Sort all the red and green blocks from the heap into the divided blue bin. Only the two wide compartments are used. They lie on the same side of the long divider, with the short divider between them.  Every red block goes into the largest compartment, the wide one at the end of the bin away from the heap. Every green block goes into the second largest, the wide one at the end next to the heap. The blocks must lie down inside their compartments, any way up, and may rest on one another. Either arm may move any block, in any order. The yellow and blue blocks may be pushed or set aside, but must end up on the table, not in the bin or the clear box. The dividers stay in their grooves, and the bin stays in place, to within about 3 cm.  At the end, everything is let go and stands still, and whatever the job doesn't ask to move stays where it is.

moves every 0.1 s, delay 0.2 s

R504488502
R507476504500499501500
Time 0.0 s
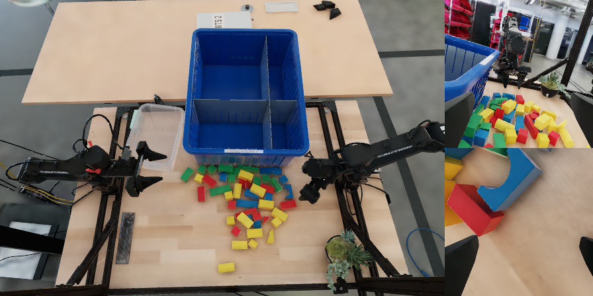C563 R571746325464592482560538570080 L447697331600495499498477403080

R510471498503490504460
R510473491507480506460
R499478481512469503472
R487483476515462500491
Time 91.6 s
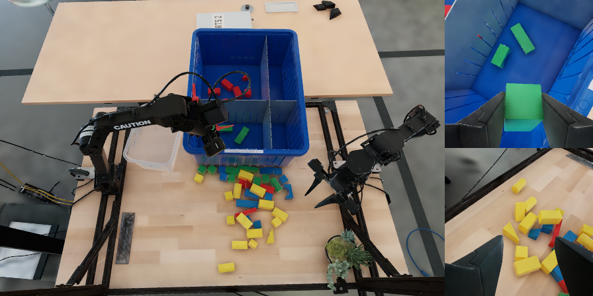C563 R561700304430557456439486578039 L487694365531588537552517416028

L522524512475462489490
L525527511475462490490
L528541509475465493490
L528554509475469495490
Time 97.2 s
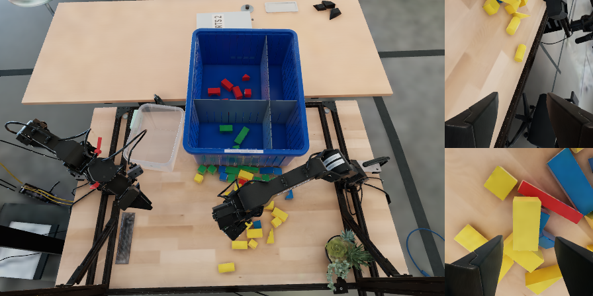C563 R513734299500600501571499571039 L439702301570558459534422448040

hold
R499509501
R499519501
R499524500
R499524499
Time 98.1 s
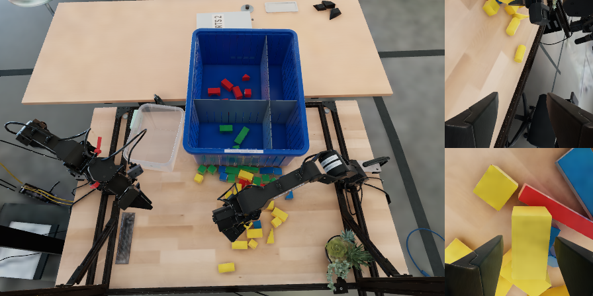C563 R512745299500600501571499571039 L439702301571558459534422448040

R500500500500500500483
R500500500500500500486
R501500500500500500486
R501500500500500500486
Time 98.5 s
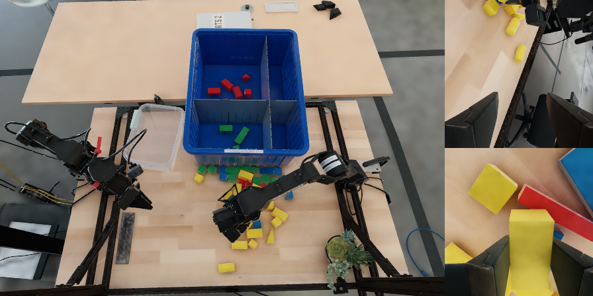C563 R512746299500600501571499571027 L439702301571558459534422448040

hold
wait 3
R500486499
R500471500
R506466492
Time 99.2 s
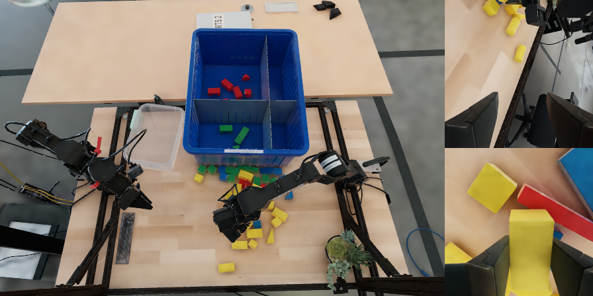C563 R512746299500600501570500571027 L439702301571558459534422448040

R511469484
R521483465
R530494453
R536515446
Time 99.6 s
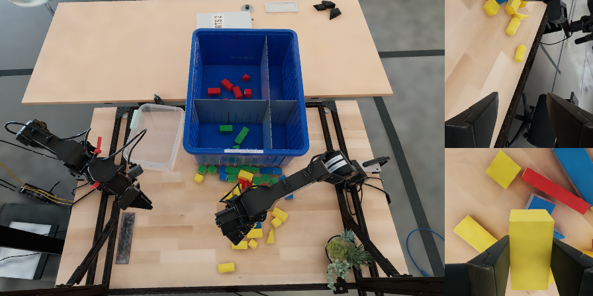C563 R515735295500600501570499571027 L439702301571558459534422448040

R535527447499500499490
R524537463
R514541477
R506535492
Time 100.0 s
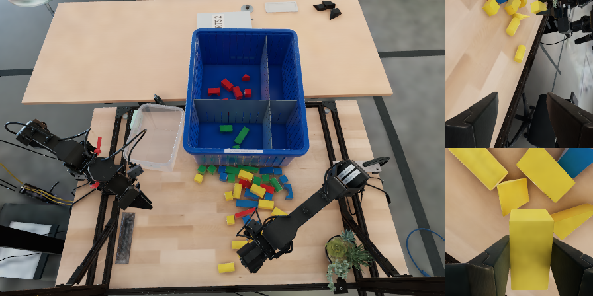C563 R529740274500600501570499571027 L439702301571558459534422448040

R501526498
R500513500500501501514
R500505500500500500514
R500500500500500500511
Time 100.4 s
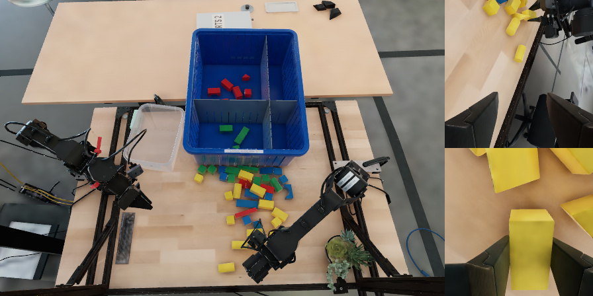C563 R532752271500600500570499571028 L439702301571558459534422448040

hold
hold
hold
hold
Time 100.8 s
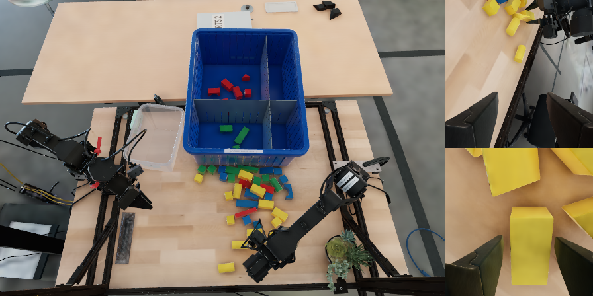C563 R532753271500600500571500571039 L439702301571558459534422448040

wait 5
R500487500
R500474500
R495464507500493500487
R490462515499486500487
R482471526499476501491
R479480532499470501500
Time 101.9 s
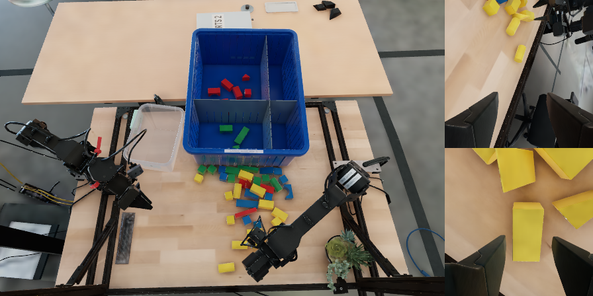C563 R531742272500600500567500574032 L439702301571558459534422448040

R476492537500466501500
R474498538500466501500
R474505540502466501500
R475508540502466501500
